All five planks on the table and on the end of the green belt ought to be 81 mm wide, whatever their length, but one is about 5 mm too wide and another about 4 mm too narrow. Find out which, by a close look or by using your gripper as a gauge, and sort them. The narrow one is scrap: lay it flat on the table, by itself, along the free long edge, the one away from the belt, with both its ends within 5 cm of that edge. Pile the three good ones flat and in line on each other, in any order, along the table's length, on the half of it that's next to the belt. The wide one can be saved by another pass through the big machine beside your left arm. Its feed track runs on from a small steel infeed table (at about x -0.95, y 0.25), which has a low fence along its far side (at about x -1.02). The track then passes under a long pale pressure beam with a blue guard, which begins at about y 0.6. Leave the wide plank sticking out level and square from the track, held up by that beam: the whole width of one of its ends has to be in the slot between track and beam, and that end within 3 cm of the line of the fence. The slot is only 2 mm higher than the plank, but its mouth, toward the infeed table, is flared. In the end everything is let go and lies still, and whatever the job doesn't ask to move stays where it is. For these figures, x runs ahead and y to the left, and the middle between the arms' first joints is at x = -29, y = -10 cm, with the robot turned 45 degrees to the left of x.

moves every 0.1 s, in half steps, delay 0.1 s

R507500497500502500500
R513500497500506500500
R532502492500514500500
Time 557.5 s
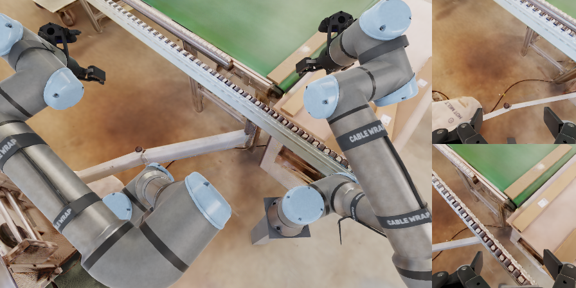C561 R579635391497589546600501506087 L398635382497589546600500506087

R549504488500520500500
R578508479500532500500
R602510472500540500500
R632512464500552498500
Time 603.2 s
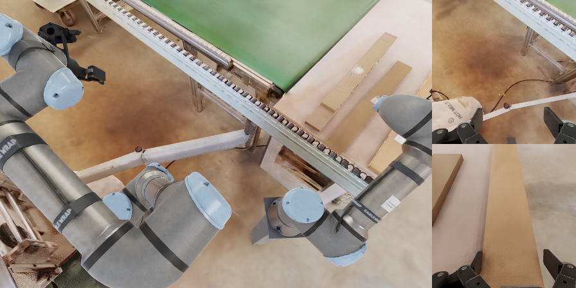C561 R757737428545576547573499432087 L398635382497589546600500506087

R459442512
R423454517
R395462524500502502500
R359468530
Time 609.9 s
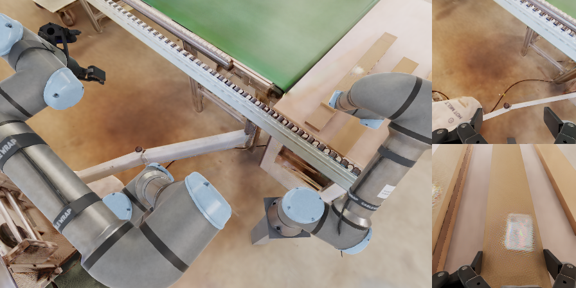C561 R705729438545577545571500429087 L398635382497589546600500506087

R502496500
hold
hold
hold
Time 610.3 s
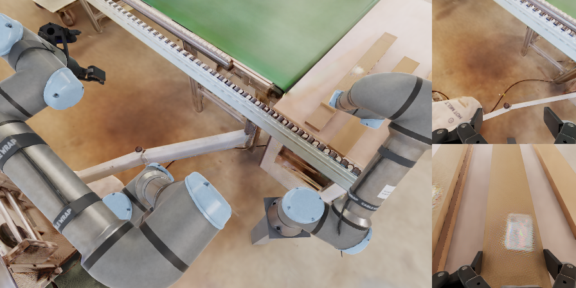C561 R705728438546577545571499429087 L398635382497589546600500506087

hold
R497494504
R493488507
R483470515500496500490
R473452523500492500490
R458426534500488500490
R446404544500484500490
R432378555500478500490
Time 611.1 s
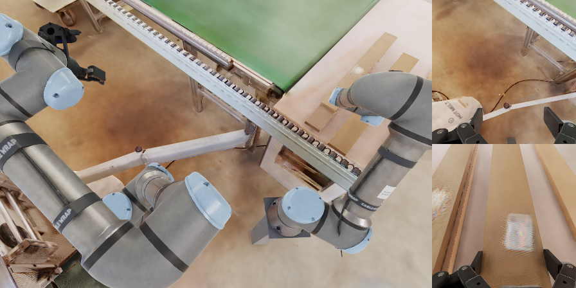C561 R703723440545577546572499431087 L398635382497589546600500506087

R419356565500476500490
R406348569500472502490
R398348569500470502490
R383364562500470502490
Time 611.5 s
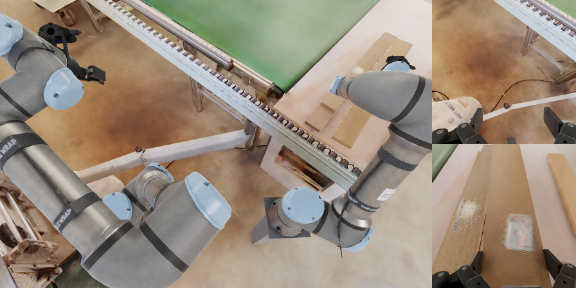C561 R694707447540577550579499438087 L398635382497589546600500506087

R373382554502468500490
R357410542502466500490
R342432533502464500490
R320462520500460500490
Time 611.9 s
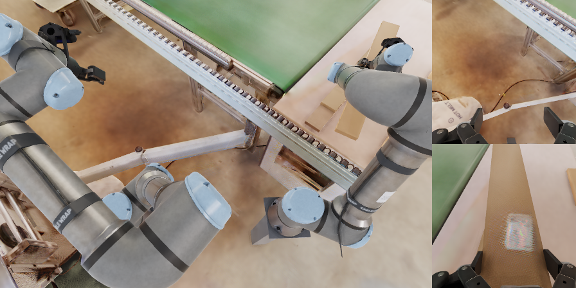C561 R680692455533577555586500449087 L398635382497589546600500506087

R303480513498458500490
R291492506498456500490
R283496505500454500490
R277500501500454502490
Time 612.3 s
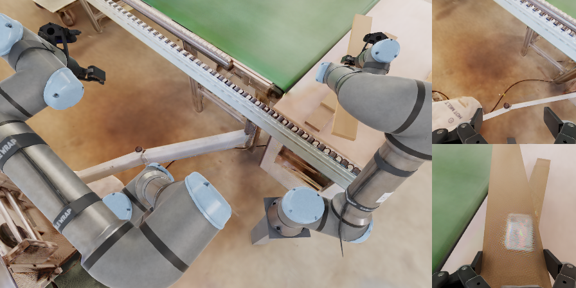C561 R657688457523577560593500464087 L398635382497589546600500506087

R275502501500454502490
R275502501500454502490
R275502501500454500490
R276502499500452500490
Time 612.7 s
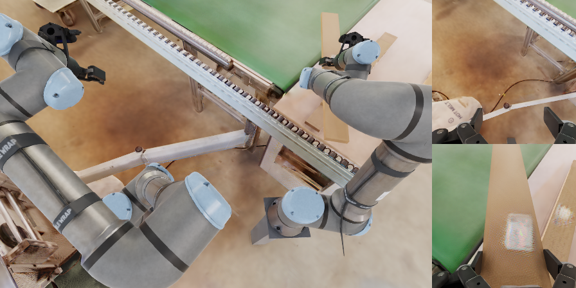C561 R631688458511577563598500482087 L398635382497589546600500506087

R276502499500452500490
R274504499500452500490
R274504499500452500490
R274504499500454500490
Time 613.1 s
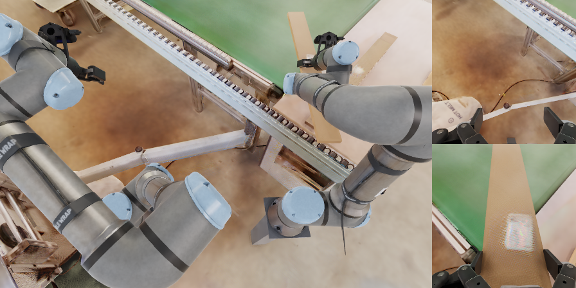C561 R604688458499577564600500502087 L398635382497589546600500506087

R274504499498454500490
R274502499498454500490
R276502497498454500490
R276504497498452500490
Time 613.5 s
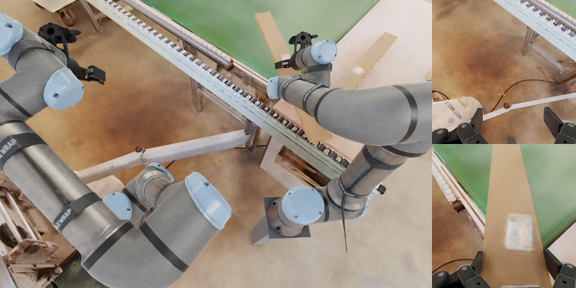C561 R577688459487577563598500521087 L398635382497589546600500506087

R276504497500452500490
R274502499500452500490
R273502501500452500490
R275502501500454500490
